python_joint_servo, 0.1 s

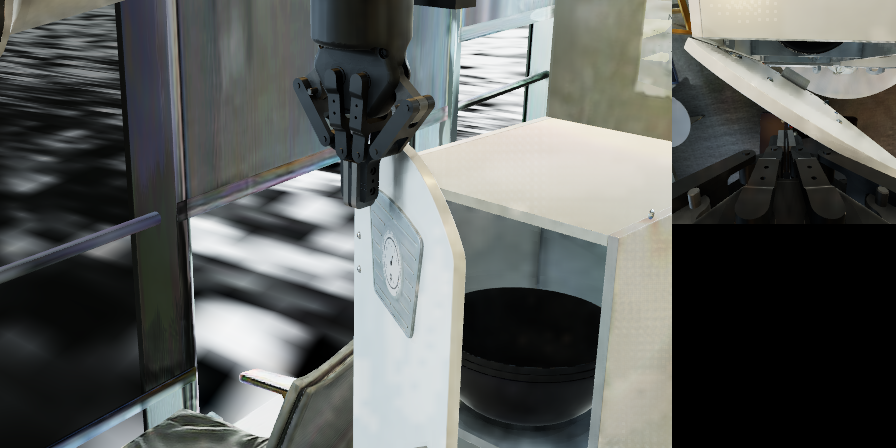R joints -181 -99 91 -82 -90 6, 424 126 401, -1 0 -100, -13 -99 0, 1. Camera -166 -297 625, 75 57 -34, 60 -80 0
arm.servo_j([-3.159, -1.727, 1.593, -1.431, -1.571, 0.111])
arm.gripper.move(0.001)

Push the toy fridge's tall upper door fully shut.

arm.servo_j([-3.190, -1.713, 1.579, -1.431, -1.571, 0.087])
arm.gripper.move(0.000)
